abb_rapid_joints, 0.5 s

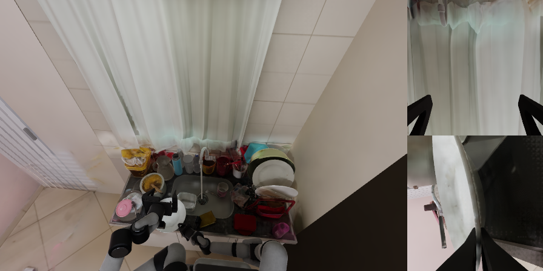R joints -15 7 -87 -79 115 -28 2, 302 231 37, 53 73 -44, -26 -36 -90, 4. L joints 35 69 127 -140 9 -66 -69, 274 250 555, 94 -2 -35, 1 100 -1, 89. Camera -64 71 1277, 68 4 -73, 8 -100 2
T_ROB_R: MoveAbsJ [-14.6,7.2,-87.1,-79.4,115.3,-28.4,2.3], vmax, fine, tool0;
T_ROB_R: g_MoveTo 4.5;
T_ROB_L: MoveAbsJ [34.9,68.8,127.4,-139.7,8.5,-66.3,-68.7], vmax, fine, tool0;
T_ROB_L: g_MoveTo 89.4;

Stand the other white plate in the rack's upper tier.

T_ROB_R: MoveAbsJ [-23.6,13.0,-88.6,-91.9,116.6,-26.1,9.0], vmax, fine, tool0;
T_ROB_R: g_MoveTo 0.0;
T_ROB_L: g_MoveTo 89.3;
